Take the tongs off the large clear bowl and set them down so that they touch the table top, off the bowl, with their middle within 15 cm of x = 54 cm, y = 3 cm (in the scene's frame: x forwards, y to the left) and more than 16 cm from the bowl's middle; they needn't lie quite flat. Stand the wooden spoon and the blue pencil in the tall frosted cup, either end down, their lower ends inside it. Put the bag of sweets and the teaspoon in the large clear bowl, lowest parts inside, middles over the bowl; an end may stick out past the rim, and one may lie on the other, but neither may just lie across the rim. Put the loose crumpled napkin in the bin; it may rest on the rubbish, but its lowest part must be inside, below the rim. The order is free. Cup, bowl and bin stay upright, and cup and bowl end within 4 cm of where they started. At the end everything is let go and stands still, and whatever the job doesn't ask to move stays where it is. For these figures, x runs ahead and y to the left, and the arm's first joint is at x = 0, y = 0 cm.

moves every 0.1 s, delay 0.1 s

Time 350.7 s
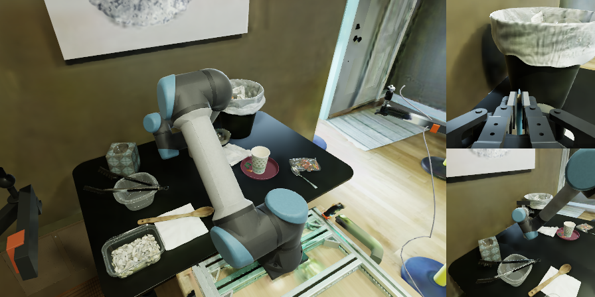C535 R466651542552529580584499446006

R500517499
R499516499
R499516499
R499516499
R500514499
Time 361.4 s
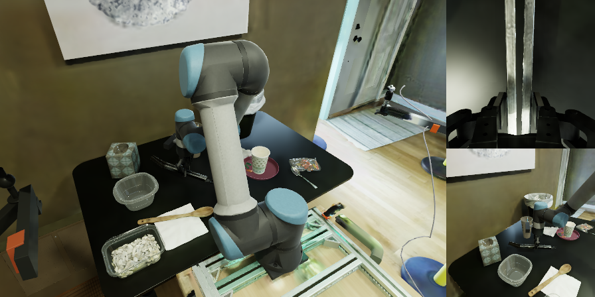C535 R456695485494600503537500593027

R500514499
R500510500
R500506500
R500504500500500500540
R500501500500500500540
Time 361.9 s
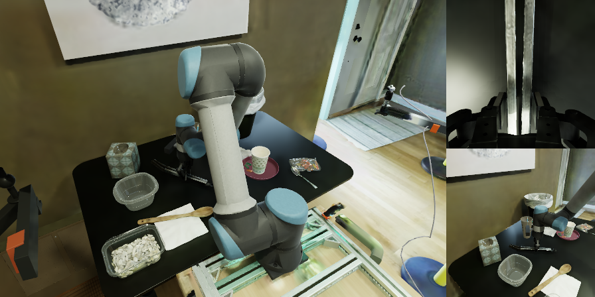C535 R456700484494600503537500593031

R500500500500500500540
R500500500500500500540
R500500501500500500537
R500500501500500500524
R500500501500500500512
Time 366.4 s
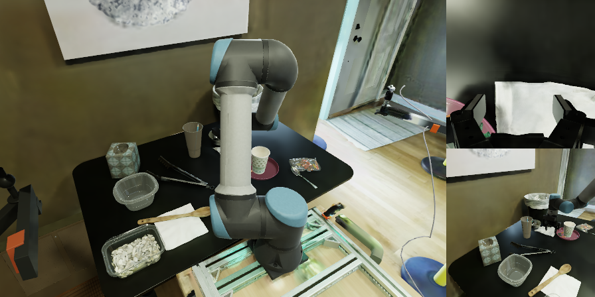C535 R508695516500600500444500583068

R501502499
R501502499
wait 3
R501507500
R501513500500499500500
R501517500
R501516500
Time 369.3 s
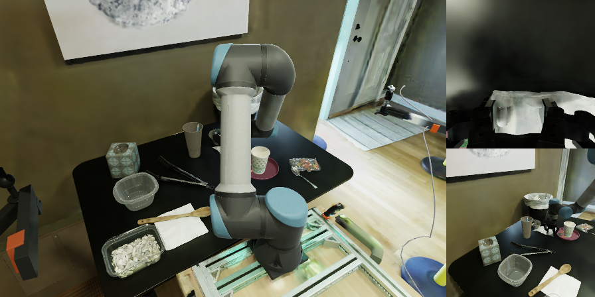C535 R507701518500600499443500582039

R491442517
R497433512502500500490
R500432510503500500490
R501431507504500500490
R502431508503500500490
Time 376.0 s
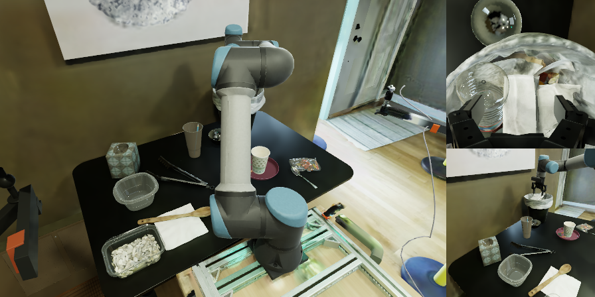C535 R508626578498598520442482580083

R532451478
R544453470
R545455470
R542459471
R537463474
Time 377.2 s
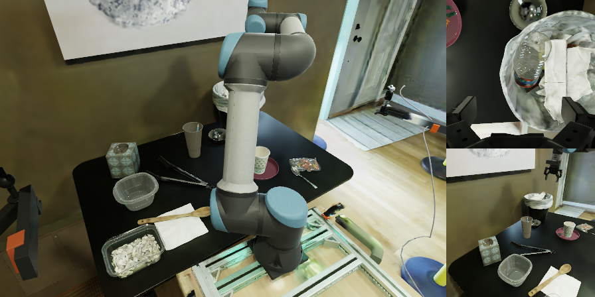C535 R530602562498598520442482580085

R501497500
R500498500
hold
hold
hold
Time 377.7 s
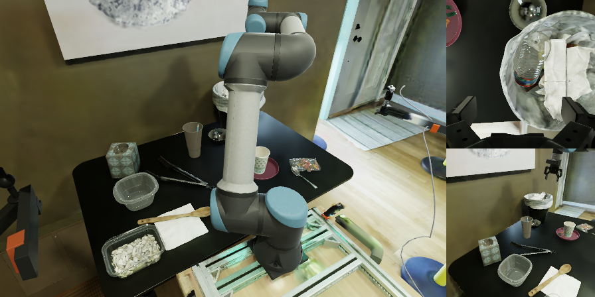C535 R530601562498598520442482580085

R507508501500501500500
R525531501498504500500
R551564499496509500500
R574596492494513500500
R589619479493516500500
R560582482495511500500
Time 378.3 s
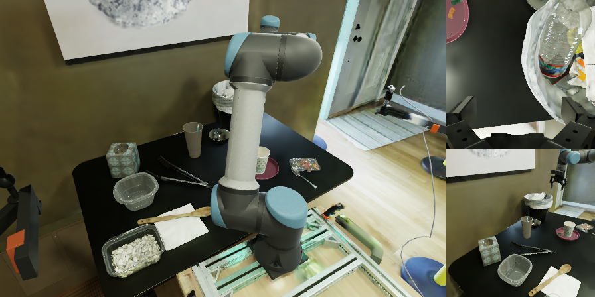C535 R554631560500599515454487588085

R561587469495512501500
R565598454494514501500
R556586457494512501500
R547579450494511501500
R543579440494512501500
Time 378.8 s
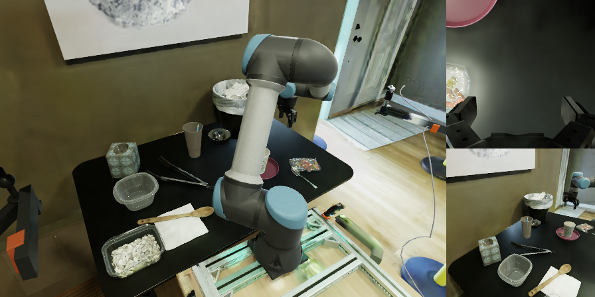C535 R581671540501600506473495596085

R549594421493515502500
R532569434495512501500
R517543456497508501500
R506521480498504500500
R501507495
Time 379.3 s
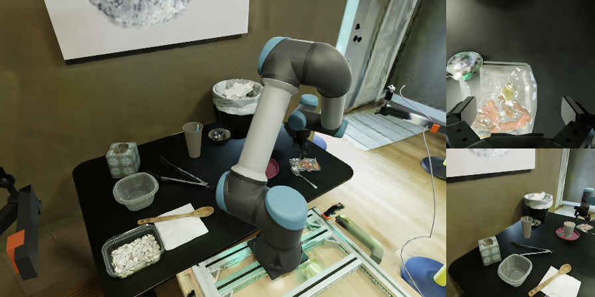C535 R593694518500600500487500599085

R500503499
R500503499
R500503499
R500502499
hold
hold
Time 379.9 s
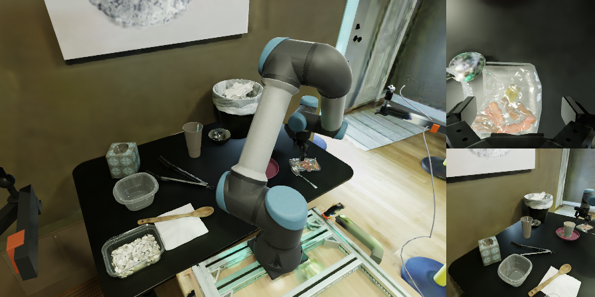C535 R593695518500600500487500599085

R500506496
R501510493500501500500
R501511492
R501512495
R500514498
R500517499
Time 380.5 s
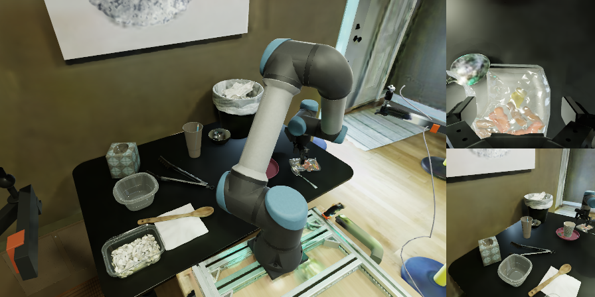C535 R593700516500600500488500599085

R500517499
R500514499
R500511500
R500507500
R500505500
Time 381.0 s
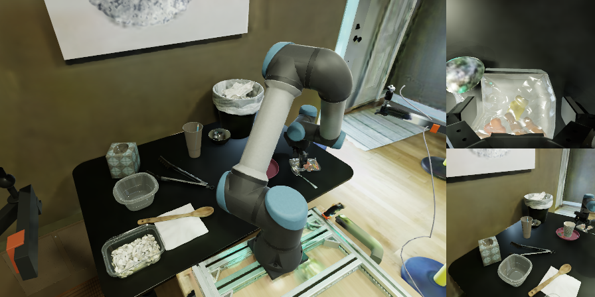C535 R593706516500600500488500599085

R500501500500500500460
R500499500500500500460
R500497500500500500460
R501496500500500500460
R501496500500500500460
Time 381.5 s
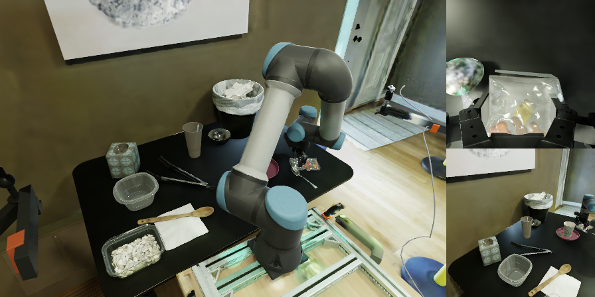C535 R593706515500600499488501599057

R501497501501500500460
R499481501501500500460
R497464500
R486450497
R477449494
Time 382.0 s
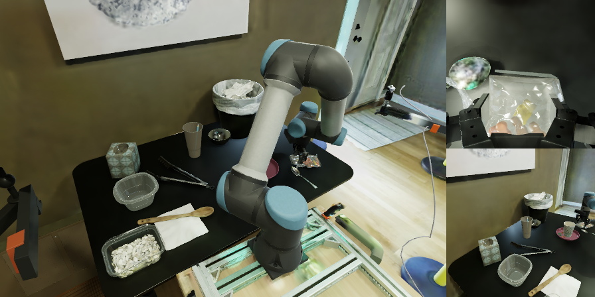C535 R592696515500600499489501599057

R469449491
R469450491
R468450491
R468450491
R467450490
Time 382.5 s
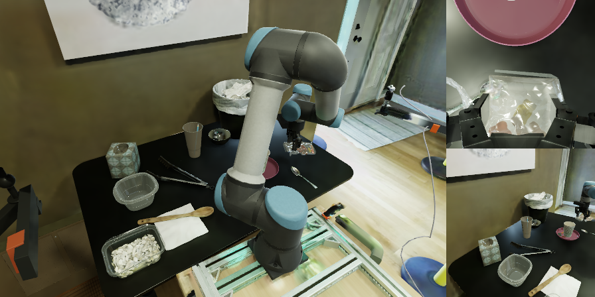C535 R578674511500600499489501599057

R467451490
R467451491
R468451491
R472456492
R477462493
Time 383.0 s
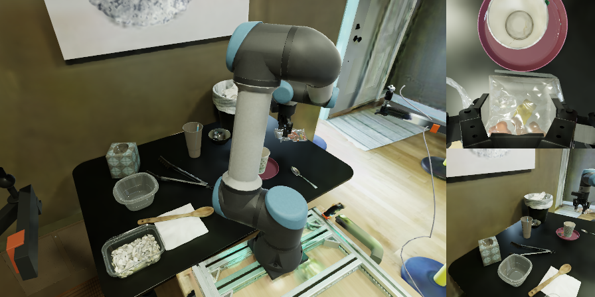C535 R563652506500600499489501599057

R487478497
R494489500
R499497501
R499497501
R499497501
R499498501
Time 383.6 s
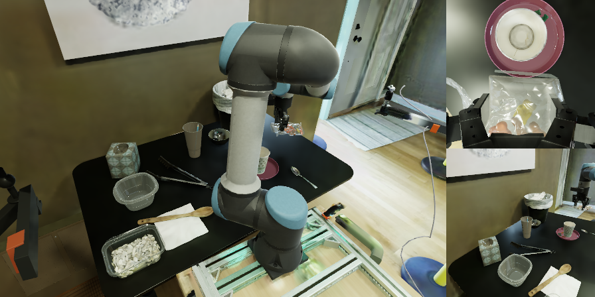C535 R560648505500600500489500599057

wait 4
R497500501
R489502505501501500490
R477504510502502500490
R463507515504504501490
R450510517505504502490
R437512518505505502490
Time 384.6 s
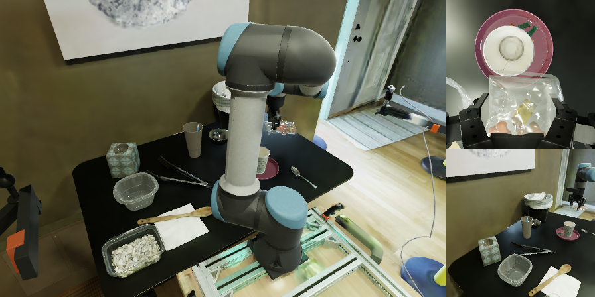C535 R545649511499600506493494600057

R425514517505506503490
R414516514506507504490
R405517510507507506490
R396517502506507507490
R390517494505507509490
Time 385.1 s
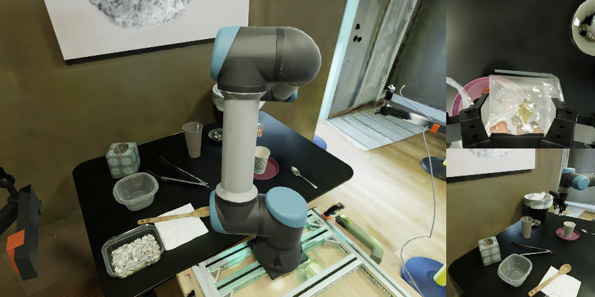C535 R509654517493599515503485599057

R386517484504507510490
R384518474503506511490
R384517464502506512490
R387516454500506513490
R393515446499506513490
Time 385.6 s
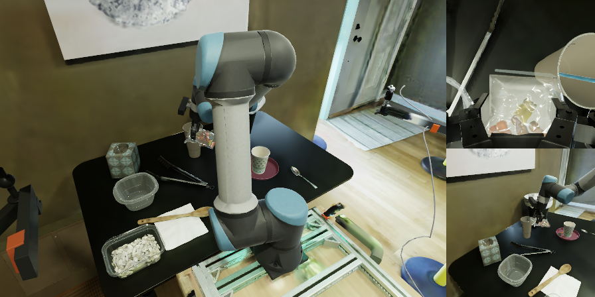C535 R456660505477595522517481597057

R400515439497505513490
R408514435496504513490
R418512432495504512490
R429511432494503510490
R440510436494503509490
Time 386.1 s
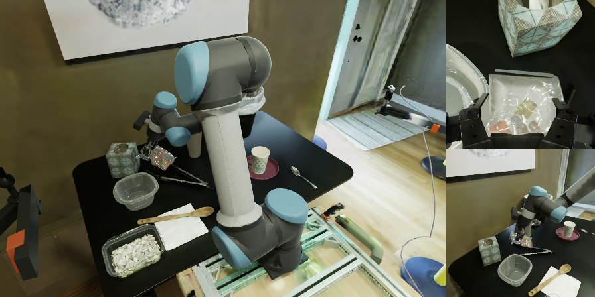C535 R414664476460590520526491596057

R451510442494502508490
R463509451495501506490
R474507462496501504490
R486506477497500502490
R495505489
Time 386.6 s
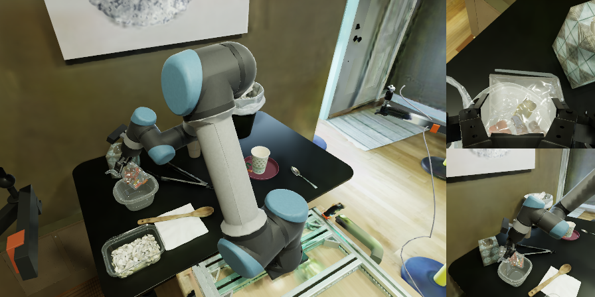C535 R397666456452586514529500596057

R500505497
R501504498
R501504499
R502504499
R502504499
R501503499
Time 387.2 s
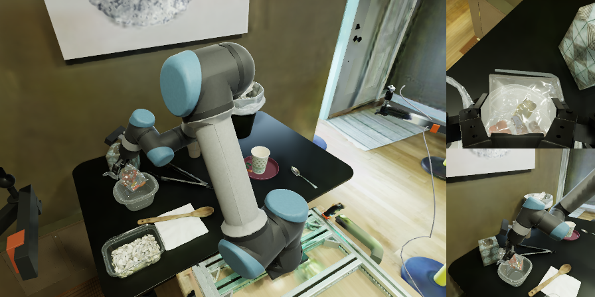C535 R397666455452587514528500596057

hold
hold
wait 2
R500506500
R500512500
R500517500
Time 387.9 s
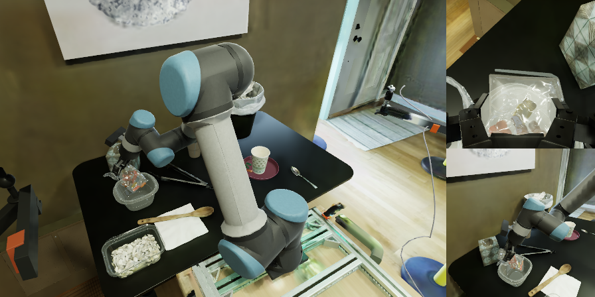C535 R397668455452587514528500596057

R501517500
R501517500
R501517500
R500517500
R500511500
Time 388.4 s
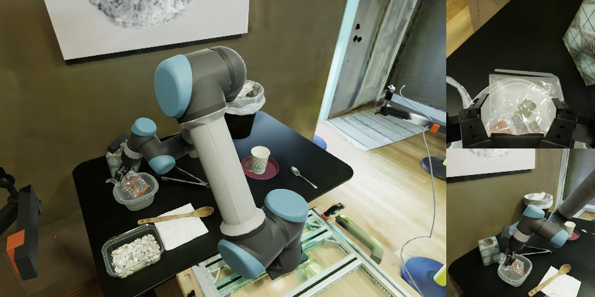C535 R397676455452587514528500596057

R500511500
R500513500
R500517500
R501517500
R501517499
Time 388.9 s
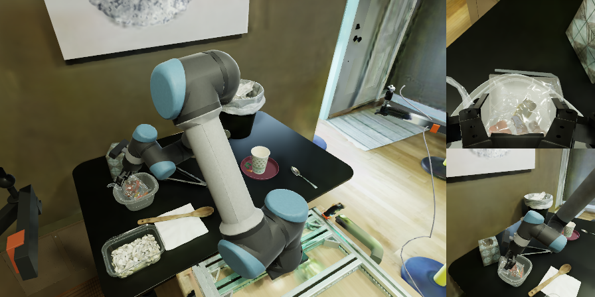C535 R397683455452587514528500596057

R501517499
R500516500
R500511500
R500508500
R500505500
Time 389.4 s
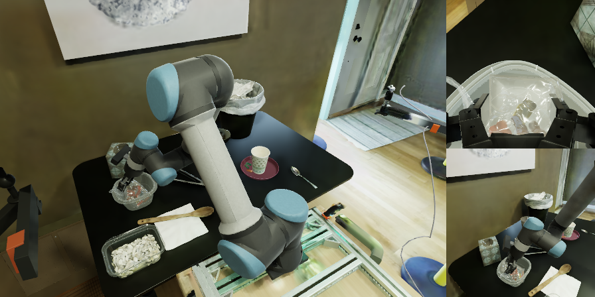C535 R397688455452587514528501596057

R500504500501501500514
R500502500501501500513
R500500500500500500513
R500500500499500500509
hold
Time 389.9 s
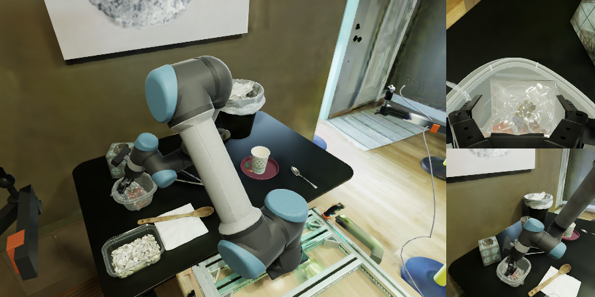C535 R397689455452587514529501596070

hold
hold
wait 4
R504481499
R508462499
R524450502501500500460
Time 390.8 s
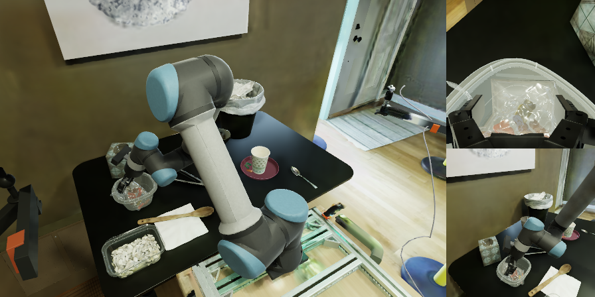C535 R399681455452587514529500596069

R537453505500500500460
R550458508500500500461
R552460509500500500476
R554462509500500500492
R553462509
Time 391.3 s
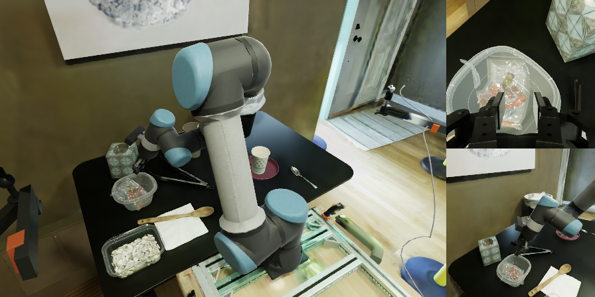C535 R418663458452587515529500596030

R553462509
R553462509
R554462509
R554463508
R553463509
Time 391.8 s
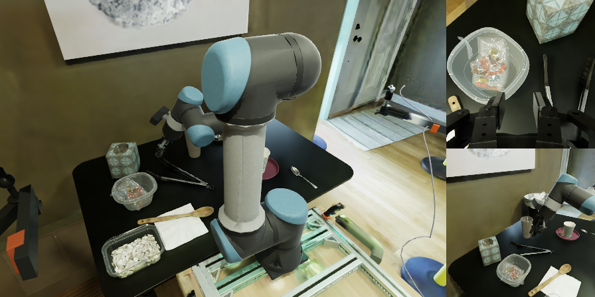C535 R443645463452587514529500596030

R553463508
R553463509
R553462509
R553461510
R553461510
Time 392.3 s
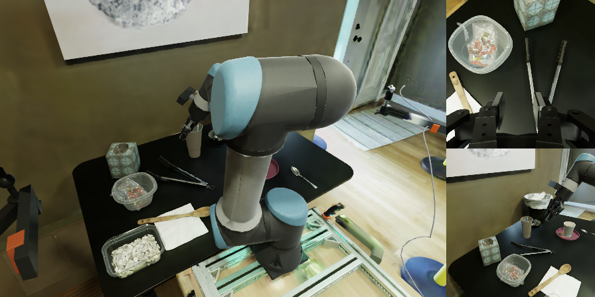C535 R467628467452587514529501596030

R544467509
R535474507
R518487504
R508494502
hold
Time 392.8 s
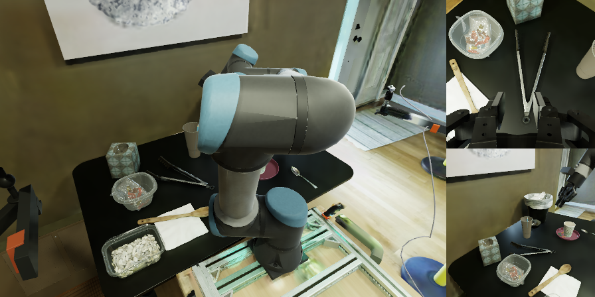C535 R480618469452587514529500596030

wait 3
R507505507500501499500
R525518524499505496500
R553537546498510493500
R583557562496515489500
R611573567494519486500
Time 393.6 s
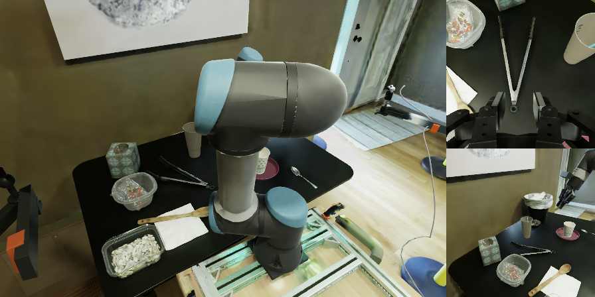C535 R502632487463591517542500591030

R579552542495513490500
R591559534494514490500
R611571526493516489500
R598563521493515490500
R597564506493514491500
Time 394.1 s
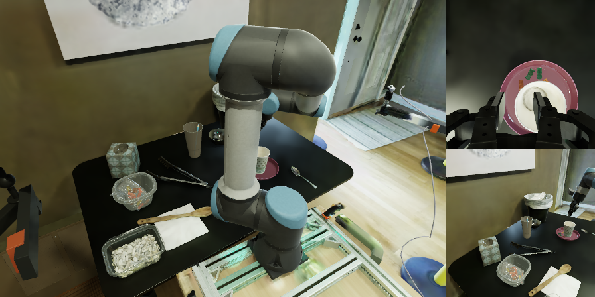C535 R544659501482597515561499579030

R605571494491515490500
R591563492492513492500
R578556482492512493500
R572553475492512494500
R582562468491513493500
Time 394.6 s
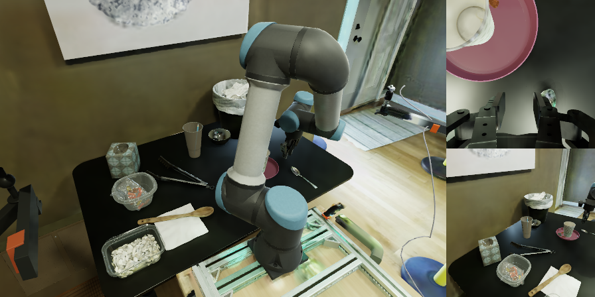C535 R586689494497600503577500564030

R549539476494508496500
R521518488497503499500
R504505496
hold
hold
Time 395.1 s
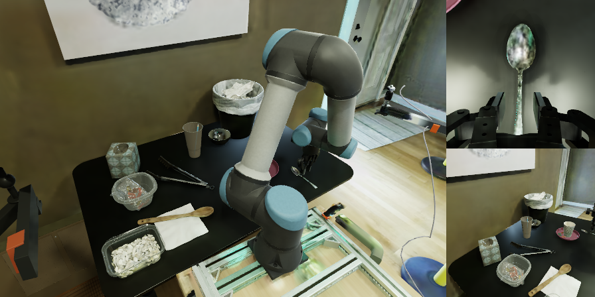C535 R595695490499600500580501560030

hold
R500507499
R500513500500501500500
R500517500
R499517500500502500500
R499516499
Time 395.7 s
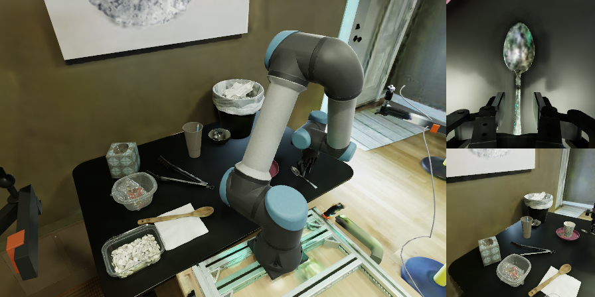C535 R595701490500600500581500559030

R499513499
R499511499
R498508499
R498506499
R499503499500500500470
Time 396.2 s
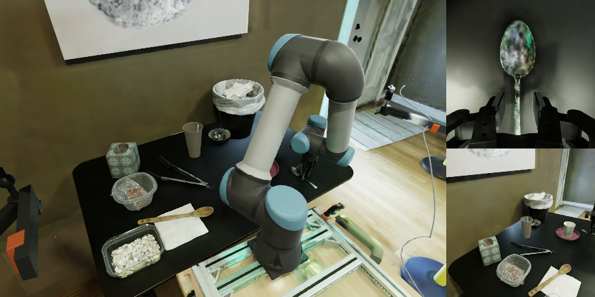C535 R595704490500600500581500559030

R499502499500500500470
R499501499500500500471
R498501498500500500486
R498502498500500500494
R498501499500500500494
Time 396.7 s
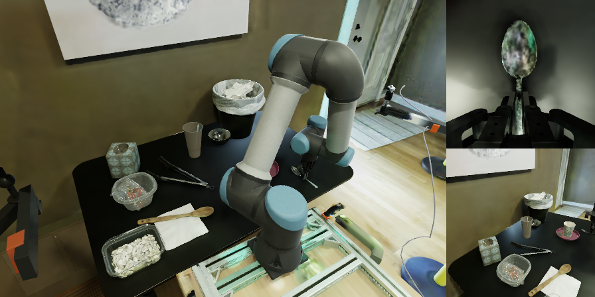C535 R595704490500600501581500559006

R499501499499500500494
R498501498
R498501498
R498502499
R499501499
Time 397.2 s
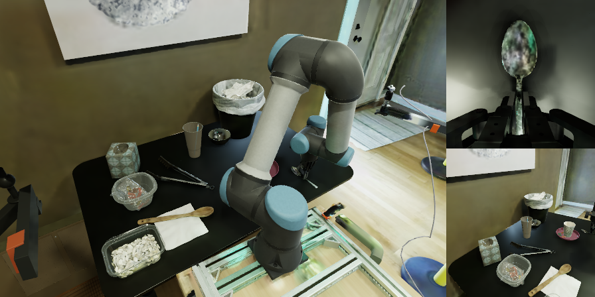C535 R595704490500600500581500558006

R496484498
R494467498
R483452496
R474450495
R466449494
R466449494
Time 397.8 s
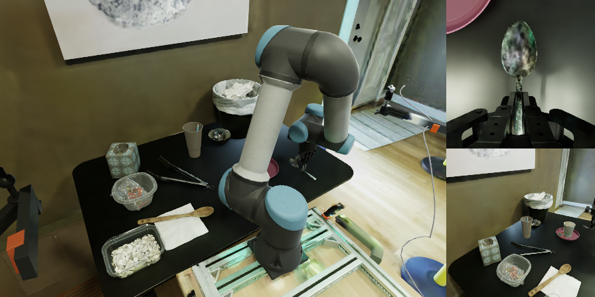C535 R587686489500600500581500558006

R466450493
R466450493
R469455494
R473460495
R485477497
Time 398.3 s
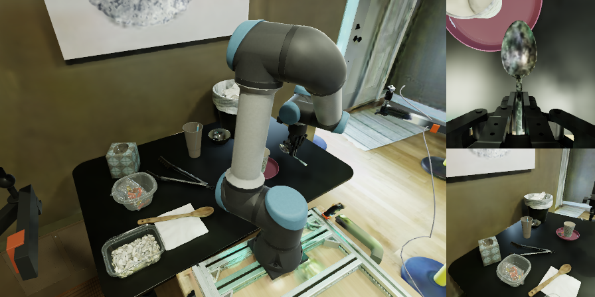C535 R572664486500600499581500559006

R494489499
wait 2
R496499503501499500494
R483500511502498500494
R464501522504496500494
R443503531506493501494
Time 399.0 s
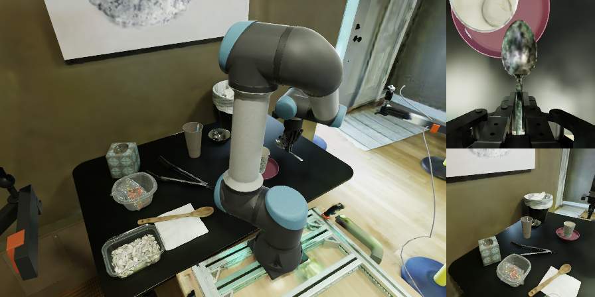C535 R563663490500600503579498561006

R423503537509491502494
R402504538510489503494
R383504533511488504494
R367504523511486506494
R354503509510485508494
